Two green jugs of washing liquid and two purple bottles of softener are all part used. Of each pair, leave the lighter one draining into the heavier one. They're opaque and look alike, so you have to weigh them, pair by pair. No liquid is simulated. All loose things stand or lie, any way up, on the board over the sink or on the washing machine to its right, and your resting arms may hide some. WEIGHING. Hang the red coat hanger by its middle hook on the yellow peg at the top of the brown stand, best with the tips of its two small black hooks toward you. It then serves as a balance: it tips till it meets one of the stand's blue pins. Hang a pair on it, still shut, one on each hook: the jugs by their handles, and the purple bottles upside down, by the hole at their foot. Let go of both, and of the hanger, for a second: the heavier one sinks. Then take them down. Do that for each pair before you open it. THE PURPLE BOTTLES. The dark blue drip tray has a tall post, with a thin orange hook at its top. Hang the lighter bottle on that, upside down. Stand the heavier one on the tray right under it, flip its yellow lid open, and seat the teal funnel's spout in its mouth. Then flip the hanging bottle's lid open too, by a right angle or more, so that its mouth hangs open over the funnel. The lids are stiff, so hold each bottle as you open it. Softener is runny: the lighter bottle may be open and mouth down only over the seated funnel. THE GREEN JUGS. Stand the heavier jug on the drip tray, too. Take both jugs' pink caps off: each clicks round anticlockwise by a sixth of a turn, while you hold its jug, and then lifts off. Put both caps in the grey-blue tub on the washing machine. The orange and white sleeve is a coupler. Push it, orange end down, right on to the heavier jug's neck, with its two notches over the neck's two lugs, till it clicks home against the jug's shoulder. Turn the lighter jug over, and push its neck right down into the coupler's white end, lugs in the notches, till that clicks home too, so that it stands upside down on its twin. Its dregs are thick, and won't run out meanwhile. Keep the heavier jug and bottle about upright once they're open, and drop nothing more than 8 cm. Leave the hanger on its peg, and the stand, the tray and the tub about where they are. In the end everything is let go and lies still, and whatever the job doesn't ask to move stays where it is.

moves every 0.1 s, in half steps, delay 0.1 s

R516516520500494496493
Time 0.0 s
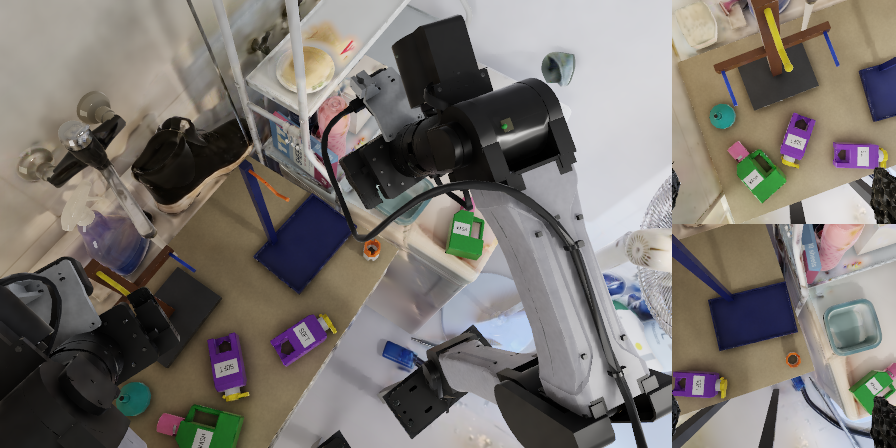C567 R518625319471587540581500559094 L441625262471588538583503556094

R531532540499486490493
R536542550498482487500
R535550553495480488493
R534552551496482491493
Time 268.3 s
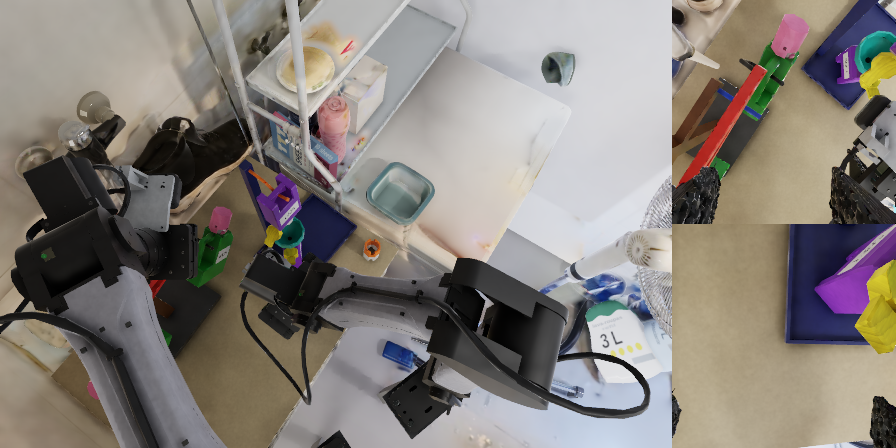C567 R485699294479593530561488578093 L448644296500592538600501499056

R533428491500492521500 L493526551488528509500
R524442493499492518500 L494528540487524507500
R522444489501490519500 L497536535484526507500
R522444485504488518500 L498536537484528509500
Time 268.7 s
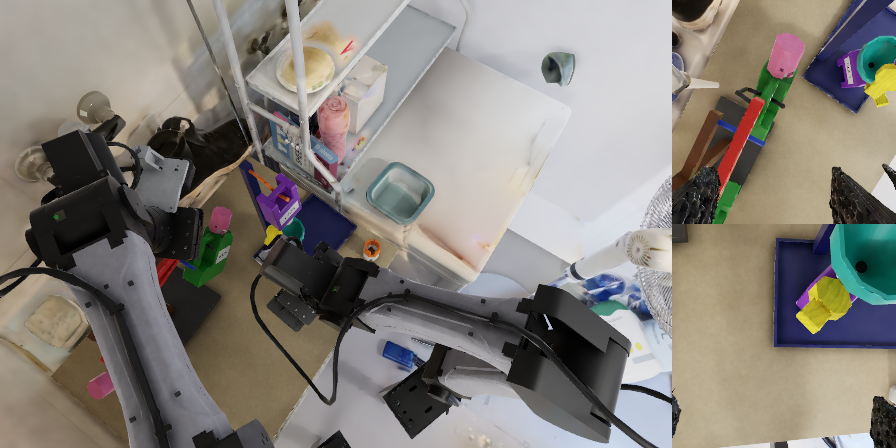C567 R489687296468588534563493577093 L448648304501593536599504486056

R524434486506486522500 L498540545484530509500
R523422487510488528500 L501552544479532509500
R529426489511488529500 L501560539477534508500
R529438484510488524500 L500556532477532508500
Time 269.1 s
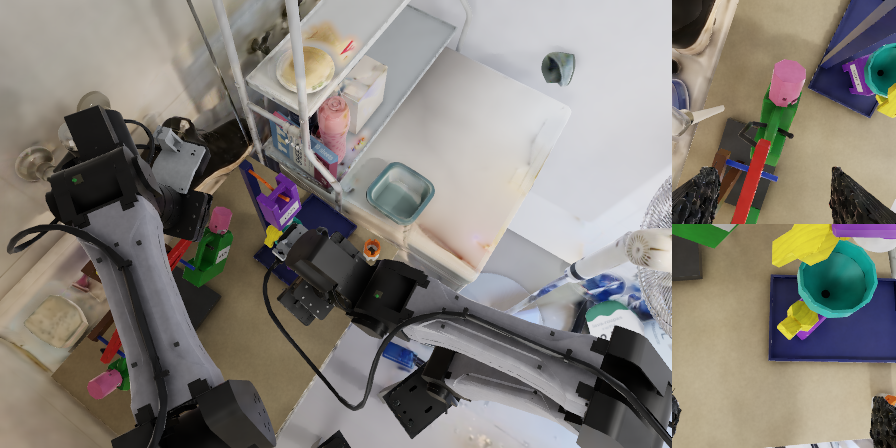C567 R493674297455579541564496577093 L448653314502594533595508471056

R530436482513490526500 L500560530477532508500
R529440481514490524500 L500560525479532509500
R529446481513490521500 L500560521479530509500
R519466483508488514500 L501548507480522507500
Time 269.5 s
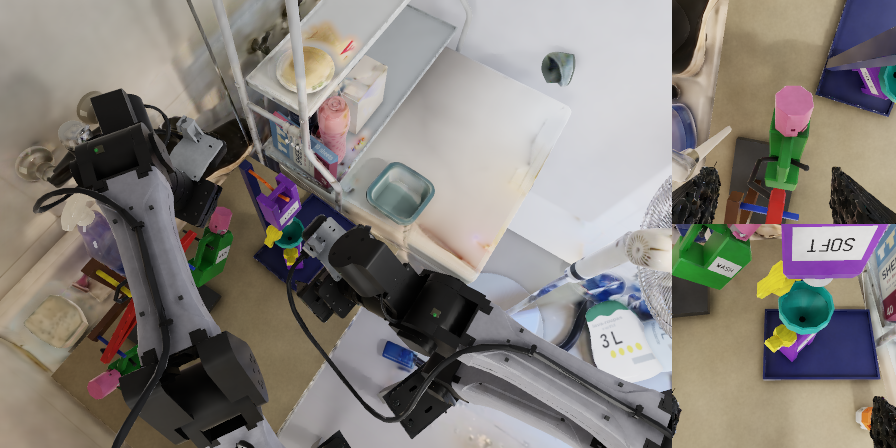C567 R498663297445568549565498576093 L449659321503596529590510458056

R505490482502486505500 L501548498482514504500
R496506482497486501500 L500548491481508501500
R492508482498486499500 L501552489482506499500
R491506484498488499500 L503558490482504499500
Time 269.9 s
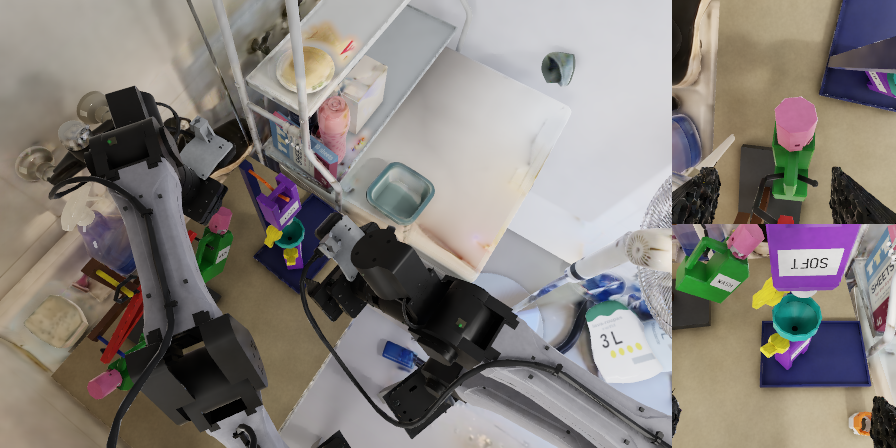C567 R500660297443565551565498576093 L449663323503596526587510452056

R493504484500488500500 L503558490482504499500
R493502487499490502500 L503556490483504498500
R494502490499494502500 L499554493485504498500
R496498495 L498554495485502498500
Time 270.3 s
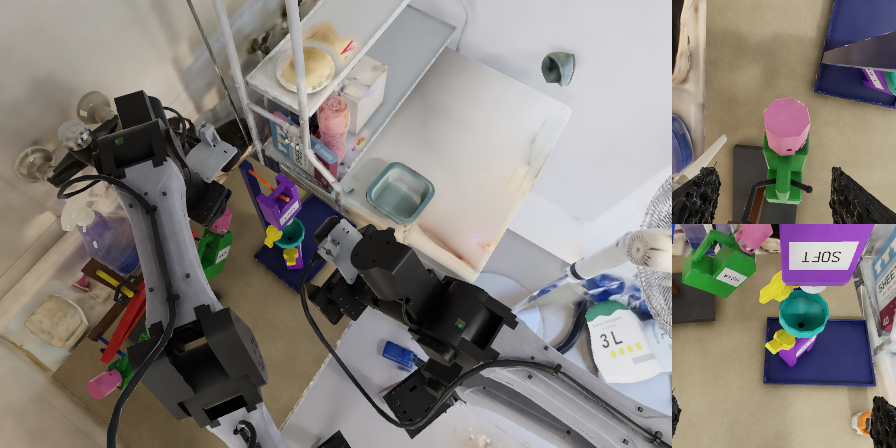C567 R500661296441565548562499578093 L450666323504597523587508451056

R498496499 L501556494485502498500
L501552494485502498500
L499546493487502499500
L498540492487502499500
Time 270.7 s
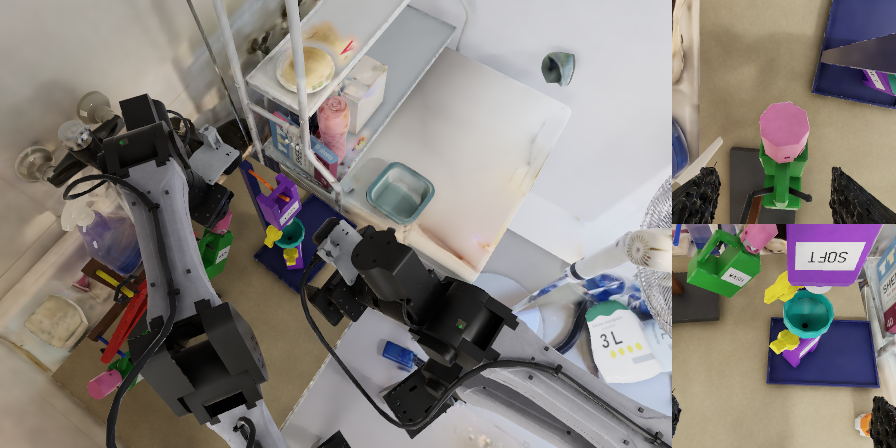C567 R499661295440565547562499579093 L451669323505597522586507450056

L498538492488502500500
L499536490487502499500
L499536490487502499500
L499532490488502500500
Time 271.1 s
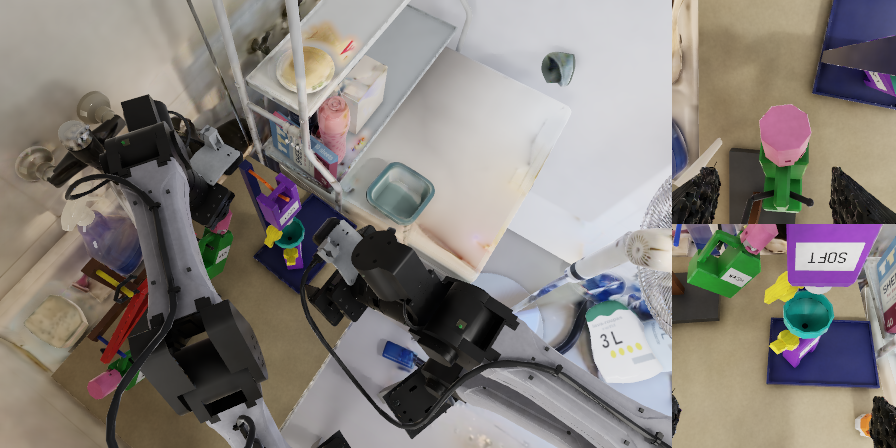C567 R499661295440565547562499579093 L450671323505598520586506450056

L499518493493502501500
L499504493
L500500496
hold
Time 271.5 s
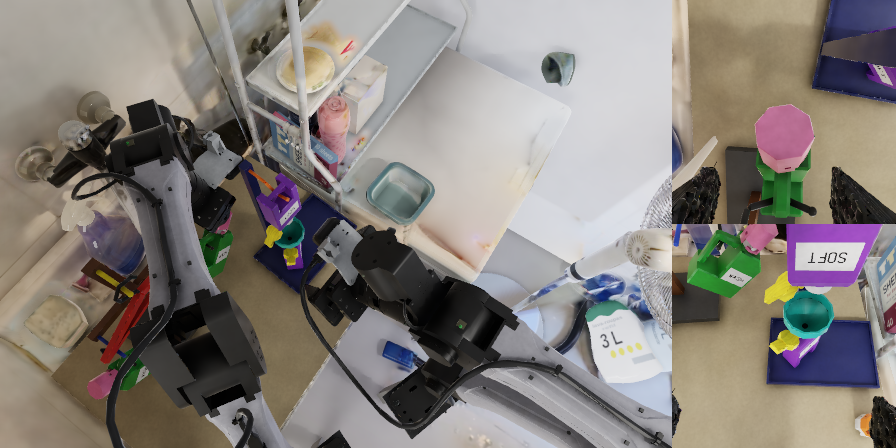C567 R499661295440565547562499579093 L450674323505598518586505449056

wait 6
L500496500
L500496500
hold
L500496500
hold
hold
hold
hold
hold
L503514499510502490500
L504532500520506481500
L505526503520506481500
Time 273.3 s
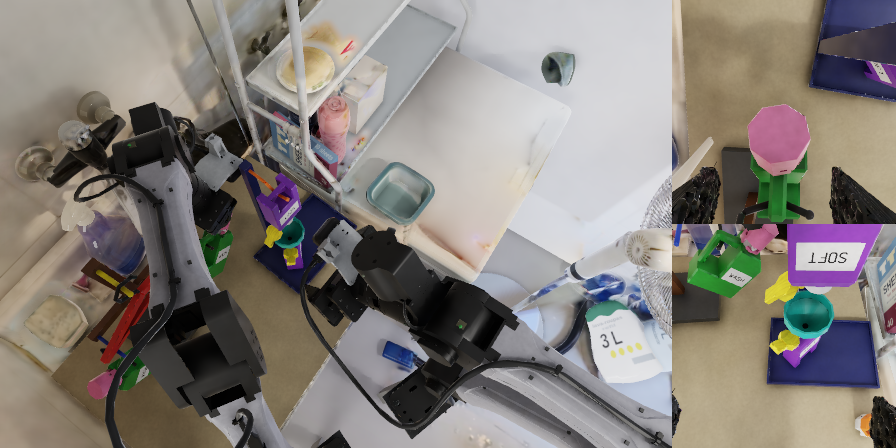C567 R499661295440565547562499579093 L452679320509598515585500448056

L494492519524504490500
L488464534528502499500
L491462536526502503500
L496478532521500503500
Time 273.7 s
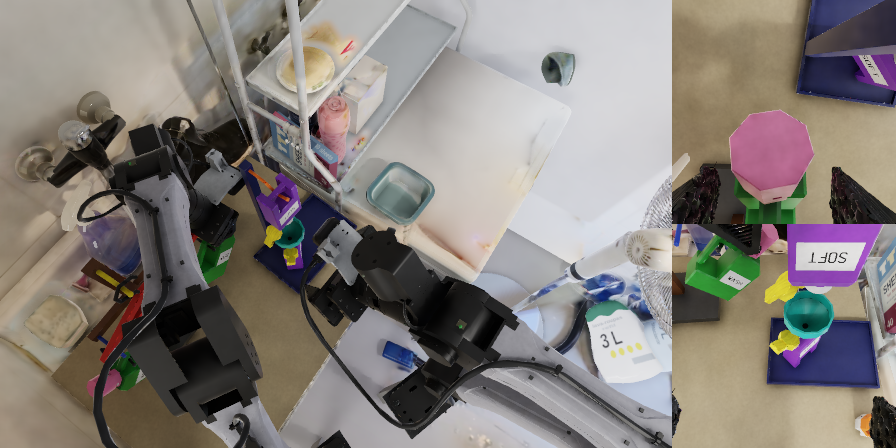C567 R499661295440565547562499579093 L451683321514597519585498447056

L502494526518500501500
L505506521512500500500
L507508516510500499500
L505498516510500499500
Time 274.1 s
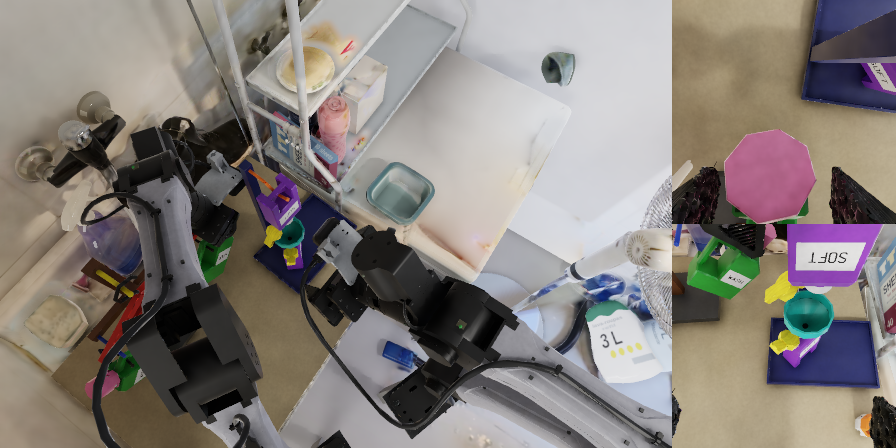C567 R499661295440565547562499579093 L451685322513597521585500447056

L504498514510500499500
L504490514510500499500
L505490512508500498500
L505488512508500498500
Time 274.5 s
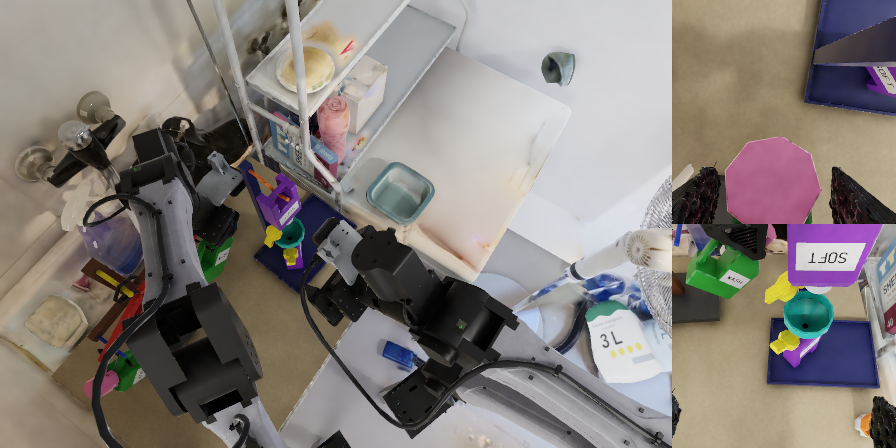C567 R499661295440565547562499579093 L451686322513597521585500447056

L505488512508500498500
L504488509507500499460
L502490508505500498460
L502488505504500500463
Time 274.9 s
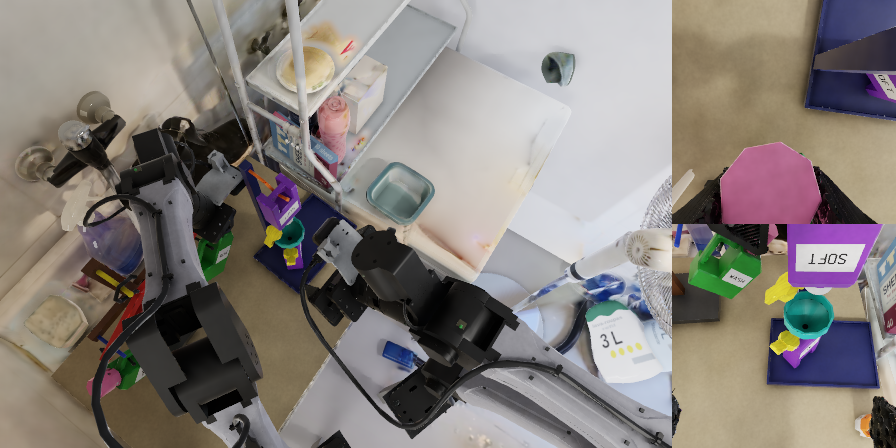C567 R499661295440565547562499579093 L452686323514596523585500447034

L502488505504500500467
L502488505504500500467
L502490505504500500467
L511490506506502494490
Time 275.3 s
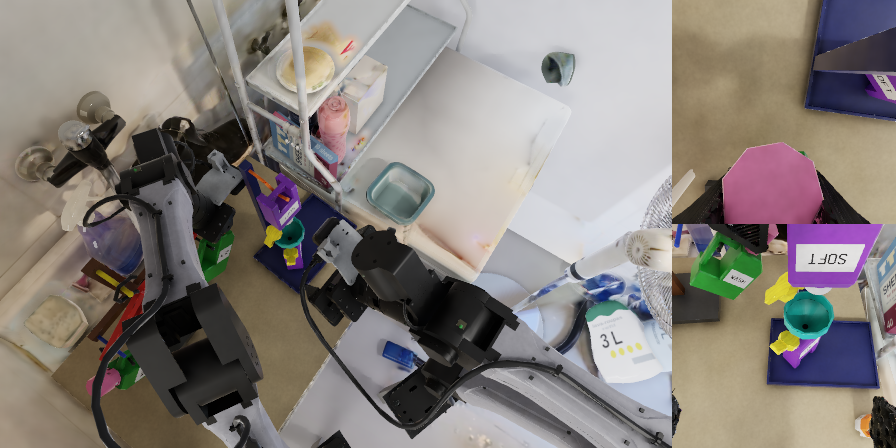C567 R499661295440565547562499579093 L452685323514596523585501447033

L520492509506504489490
L515484506512502479490
L509474505516502470490
L501466503519500465490
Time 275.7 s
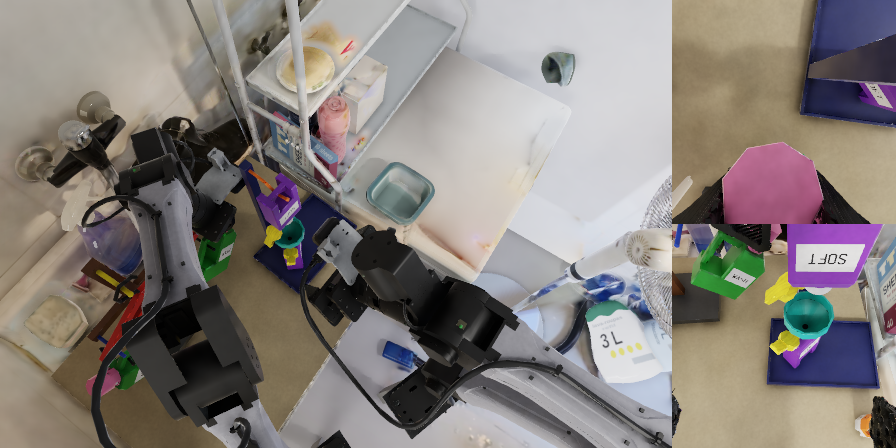C567 R499661295440565547562499579093 L453684323519594526585498447033

L501462503521500461490
L495460502520500463490
L489458499520498463490
L476460498520496468490
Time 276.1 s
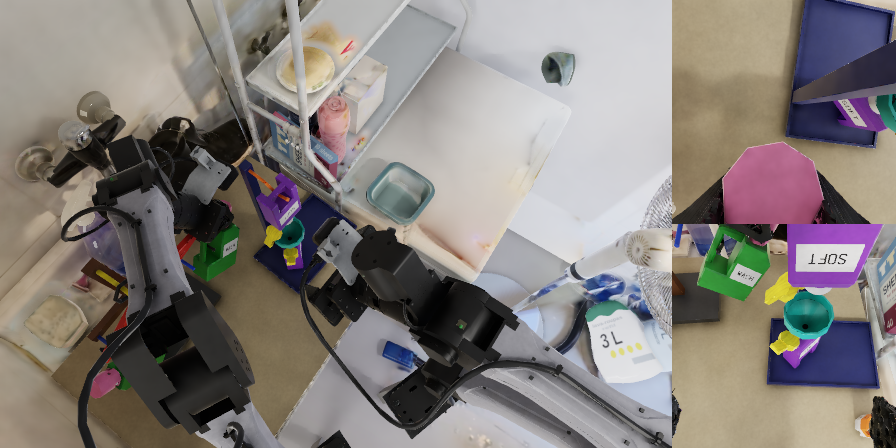C567 R499661295440565547562499579093 L453680324533588535584489448033

L471462498518496471490
L486470497513498480490
L501480494506502485490
L516490488500502491490
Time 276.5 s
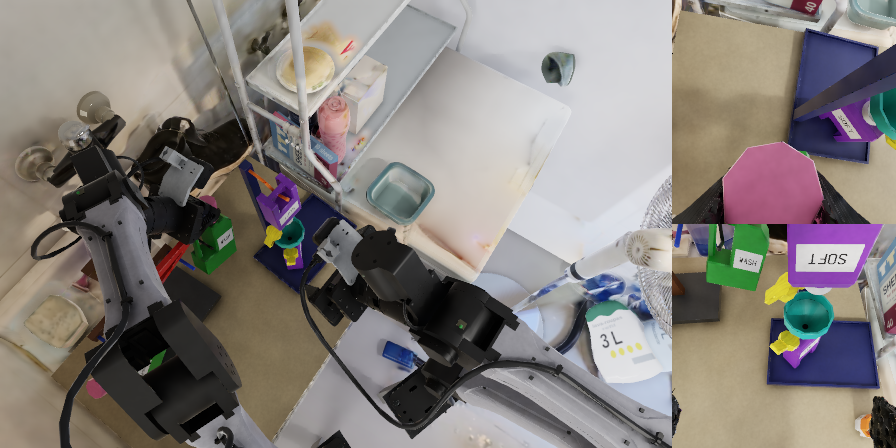C567 R499661295440565547562499579093 L449675324541579545585484449033

L518492485499502493490
L514494483498502495490
L509492489
L504492493
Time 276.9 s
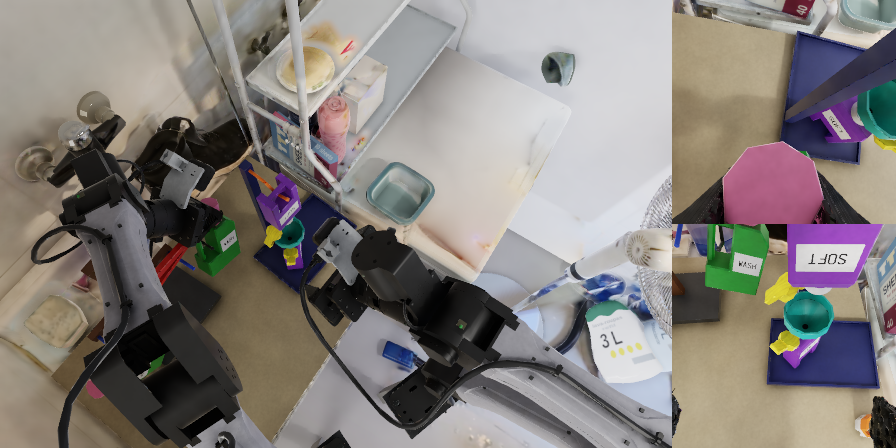C567 R499661295440565547562499579093 L450675323543579545584483449033

L504496493
L504496493
L504496493
L503498495
L501498494
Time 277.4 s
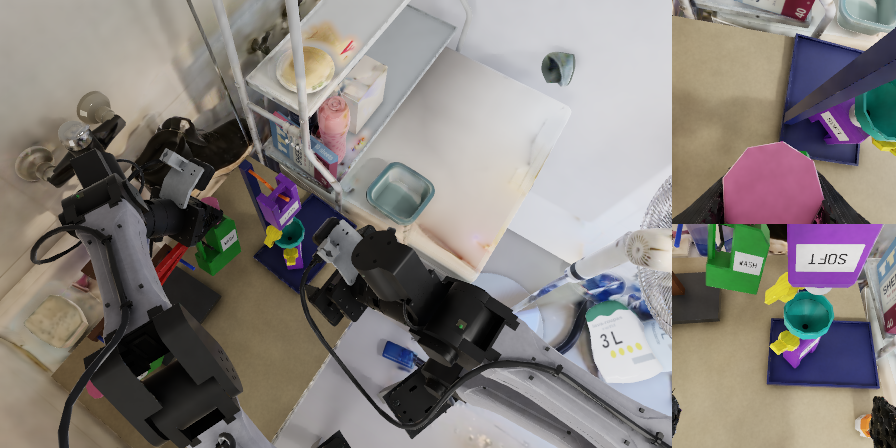C567 R499661295440565547562499579093 L450674323543578545584483449033

L501498494
L503500495
L503500495
L502500496
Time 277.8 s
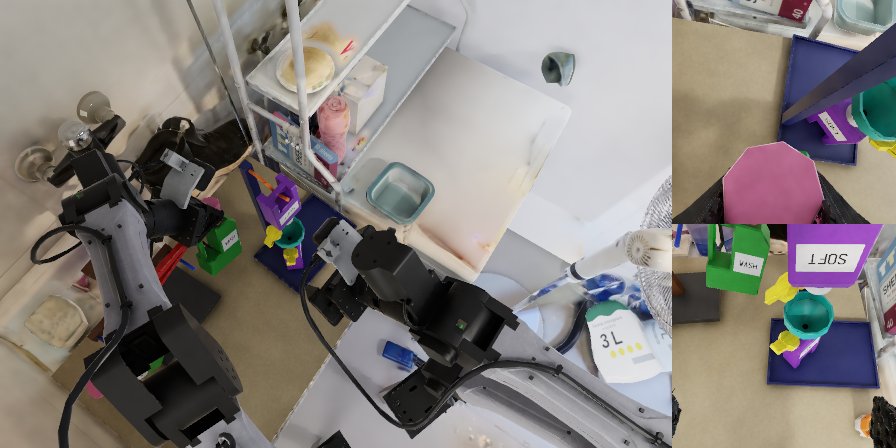C567 R499661295440565547562499579093 L451674323544578545584482448033

hold
hold
hold
hold
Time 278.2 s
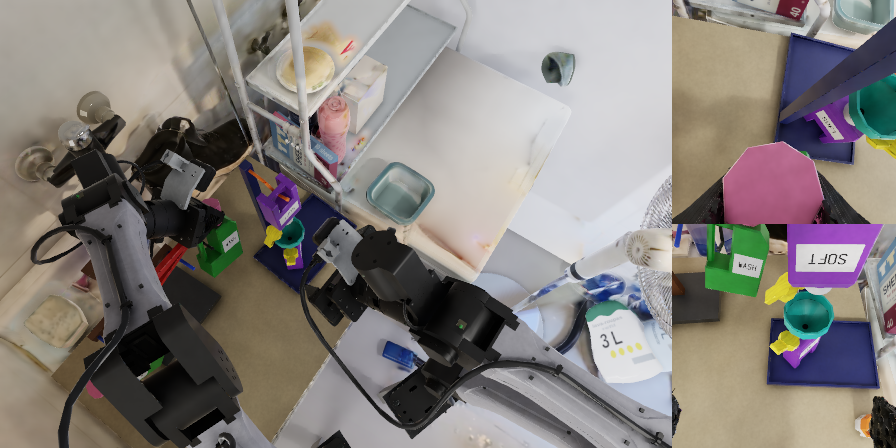C567 R499661295440565547562499579093 L451674322544578544584482448033

hold
L501496494
L505494487
L512492482
L520492481
L520496484
L518500487
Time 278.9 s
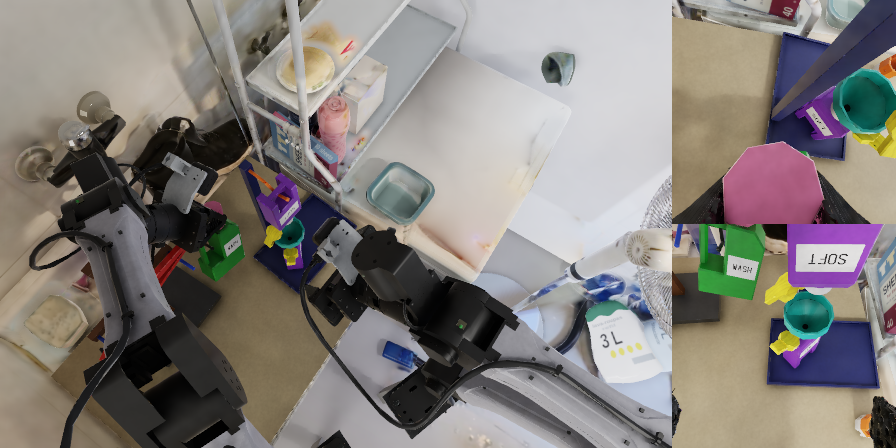C567 R499661295440565547562499579093 L453672318544578544584482448033

L516502493
L514504496
L512504500
L511504501
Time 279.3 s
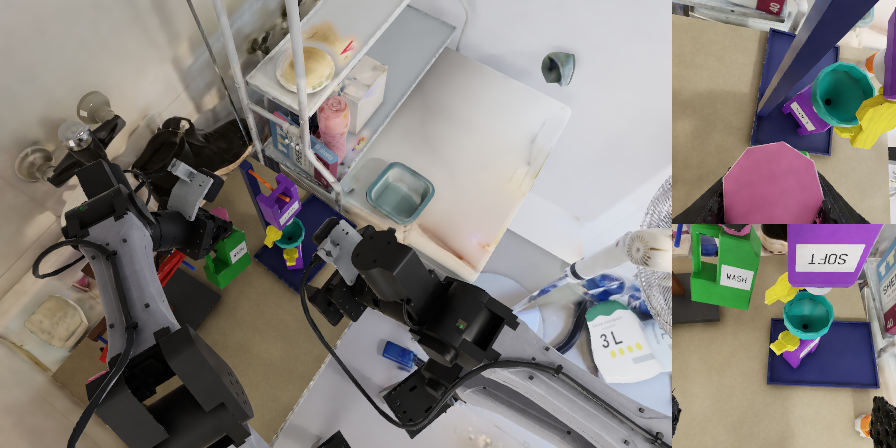C567 R499661295440565547562499579093 L456671316545578543583480448033

L510504503
L504504505
L500506509
L496508511
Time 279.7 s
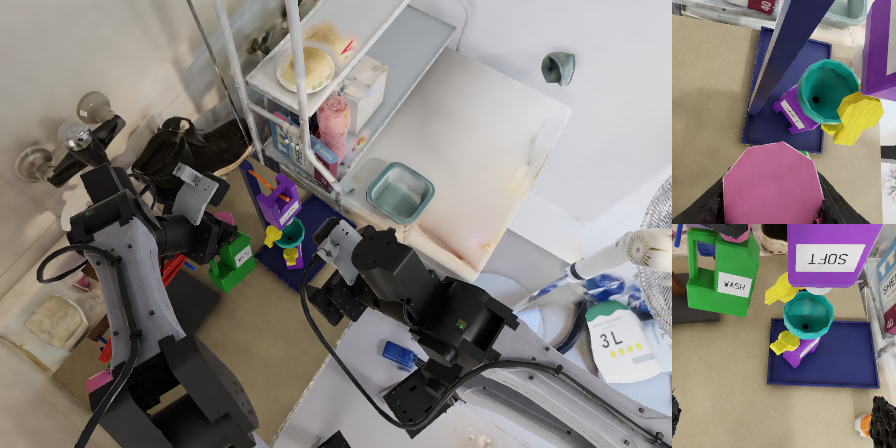C567 R499661295440565547562499579093 L458670314546578543583480448033

L496508511
L496508511
L496508511
L496508511
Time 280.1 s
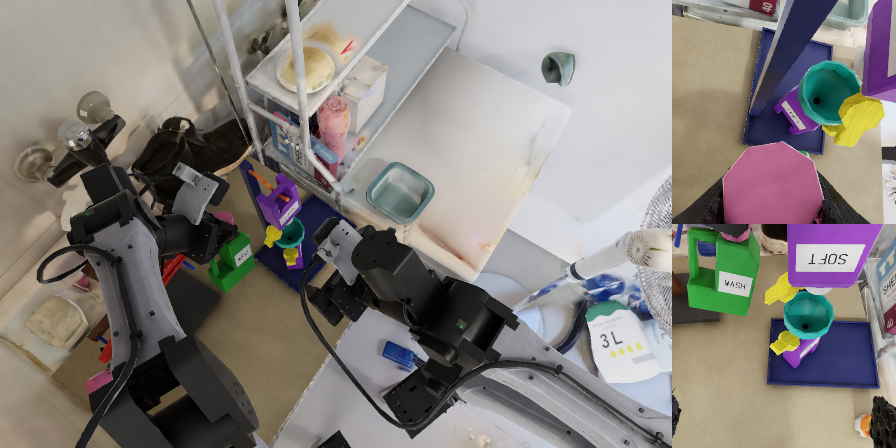C567 R499661295440565547562499579093 L458670314545578543583480448033

L498508508
L497506505
L497506501
L497506501
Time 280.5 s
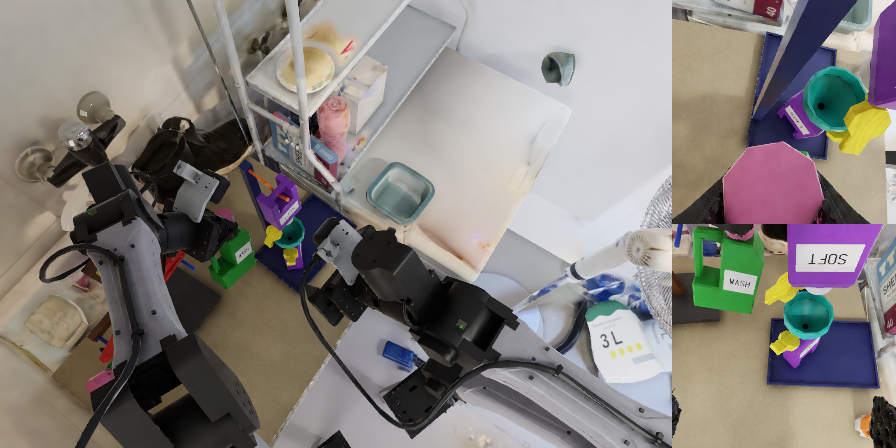C567 R499661295440565547562499579093 L458670315545578545584481448033

L498506499
L498506499
L498506499
L500504500
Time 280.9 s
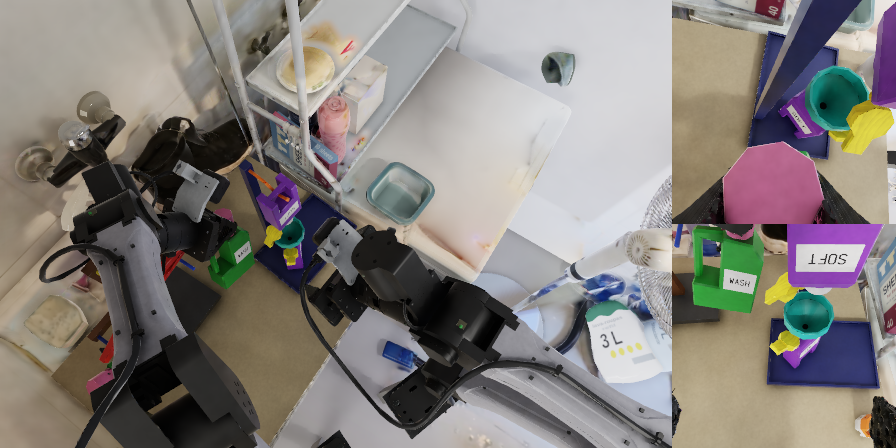C567 R499661295440565547562499579093 L458671316544578544584482449033

L500504500
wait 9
R504510505486504492500 L512502495505504503490
R509520512471510486500 L523500492511506509490
R518528517458514481500 L532494467522514519490
R525548516447516475500 L533472448533518527490
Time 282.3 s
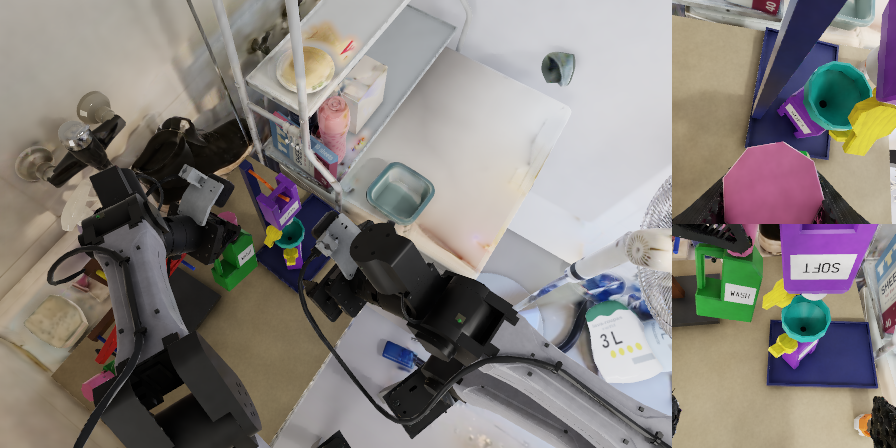C567 R499659299444569546565502576093 L461675313545578544583483447033

R531554510443516475500 L528464438542522535490
R530548507445516476500 L522468439548522540490
R534542509445518479500 L525490447549524539490
R534540509445518479500 L528502458549526539490
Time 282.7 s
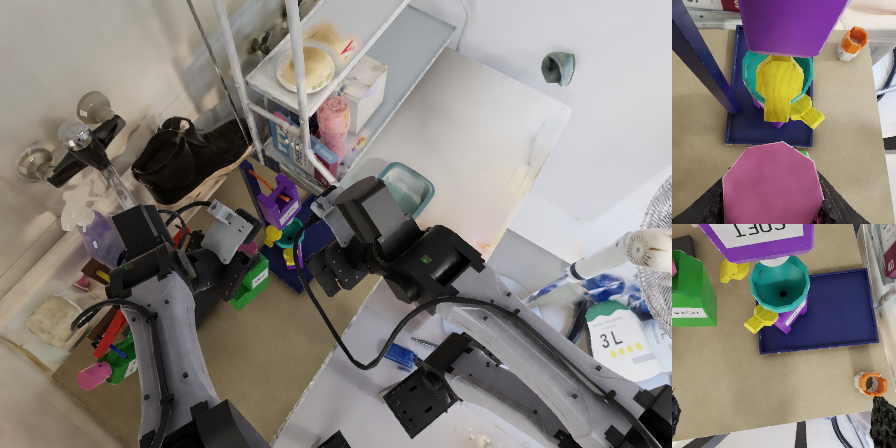C567 R503665305458585532573511568093 L470674300541576550577501436033

R536540506445518479500 L533506473547528535490
R534540500445516479500 L543504480544530531490
R531534490454512484500 L533494493538526526490
R531532490456512485500 L545490493536528522490
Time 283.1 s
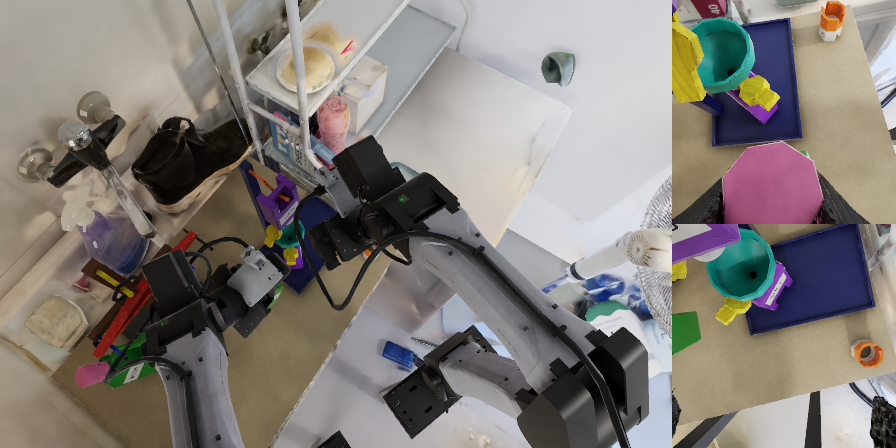C567 R505669310467592520580517558093 L477679292539574555569516430033

R532532492456512485500 L552486492536530522490
R531532494459510484500 L556486490532530520490
R534536500457512483500 L562482486537534520490
R537538502452512483500 L564482487540536522490
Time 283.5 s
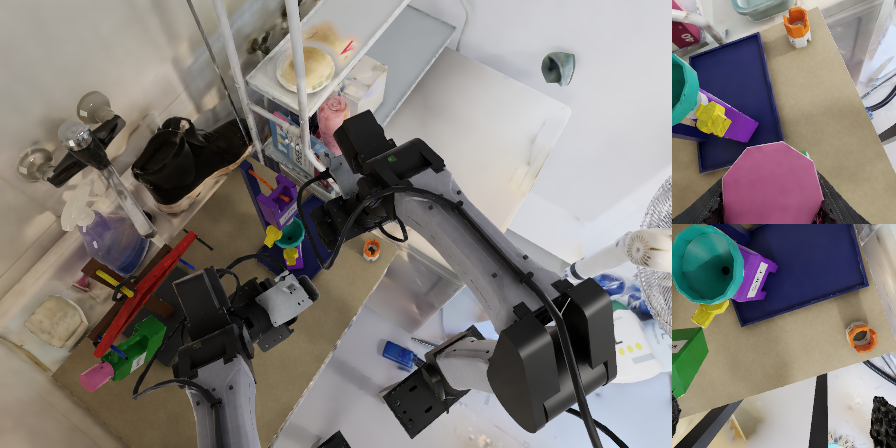C567 R508672316474596508585519549093 L487681287542571556555529422033

R533532498458508486500 L550482493536530518490
R534534492456508485500 L551486498539532517490
R538534485453508486500 L551490503543534517490
R540534486447514484500 L561498506549540515490
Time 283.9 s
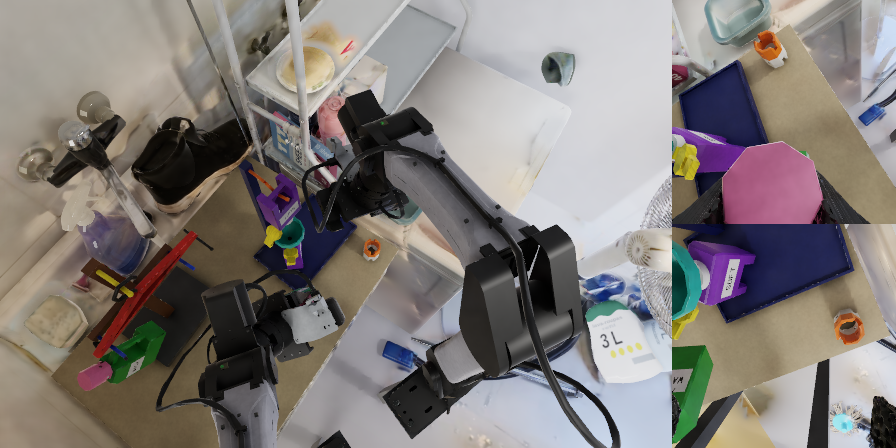C567 R511676321479598498589520542093 L495683284546569556542539418033

R544536478441516483500 L560498515554542514490
R536530472440518485500 L549494536561540513490
R528522470440520485500 L544494549566538513490
R516520470447518489500 L540496556566536513490
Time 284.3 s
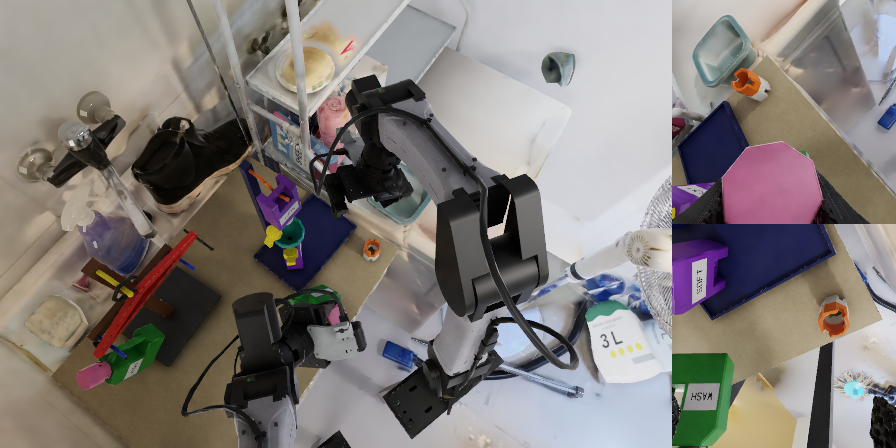C567 R515681328484597482593521531093 L506689283555561557522555420033

R510520469450518491500 L538490560568532513490
R505522453458512493500 L538482560570530514490
R504524443462510495500 L538474560571528516490
R505522437466508495500 L540466552568524517490
